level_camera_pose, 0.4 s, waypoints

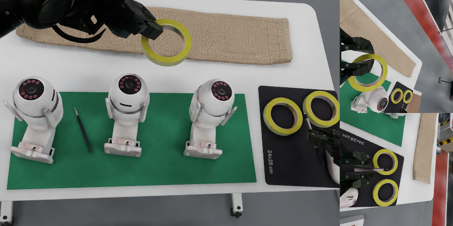R 486 783 266, -15 80 58, 97 2 22, 8. L 55 618 437, 53 76 37, 58 0 -82, 17. Camera 851, 13 93 35, 99 -14 0
R621696316485580558597502522008 L514655359553576537558500418017

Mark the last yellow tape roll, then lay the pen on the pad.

R628701309494582557600500510000 L514655359553576537558500418000
